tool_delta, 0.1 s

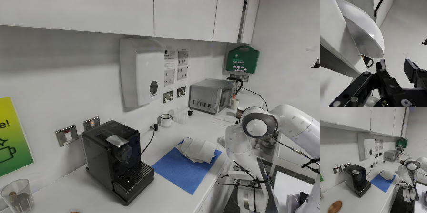R 546 615 786, 30 -54 79, 69 -45 -56, 35. Camera 600, 0 36 93, 100 0 0

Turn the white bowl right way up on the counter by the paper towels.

R502497500500501502499
